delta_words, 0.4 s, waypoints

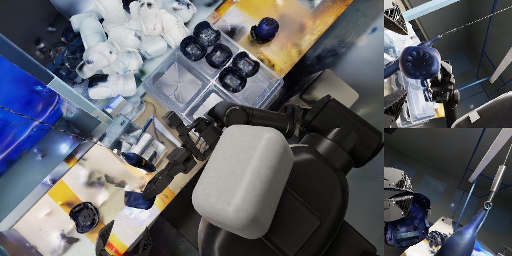R -125 791 -41, -68 -19 -71, -42 89 17, 6. L -171 838 -114, 31 -11 94, 89 39 -24, 92. Camera 1112, 0 98 18, 100 0 0

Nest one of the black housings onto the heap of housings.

R right 15 down 12 near 4 tipaway 18 ccw 11 tipleft 13 close 6 L up 10 away 4 tipnear 11 cw 7 tipleft 5 close 1
